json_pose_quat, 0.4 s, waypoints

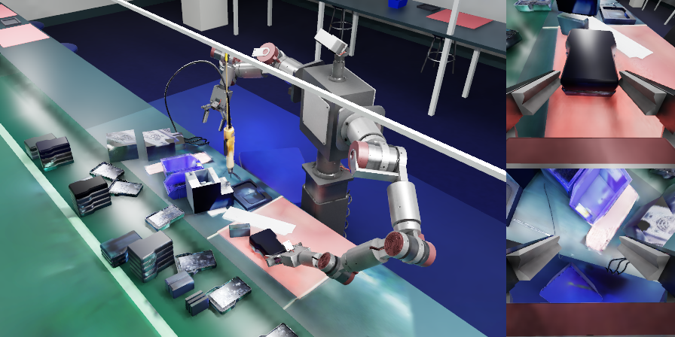R 324 -463 197, 33 1 -94, 62 -76 20, 82. L 291 264 32, 14 -81 -58, -98 -20 4, 83. Camera 823 1473 1320, -28 -78 -56, -94 34 0
{"right": {"position": [0.324, -0.463, 0.197], "rotation": [0.052, 0.924, 0.343, 0.159], "gripper": 0.082}, "left": {"position": [0.291, 0.264, 0.032], "rotation": [0.306, 0.695, -0.552, 0.344], "gripper": 0.083}}

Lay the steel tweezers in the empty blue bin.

{"right": {"position": [0.324, -0.461, 0.197], "rotation": [0.052, 0.924, 0.344, 0.159]}, "left": {"position": [0.289, 0.272, 0.031], "rotation": [0.306, 0.693, -0.553, 0.346], "gripper": 0.082}}
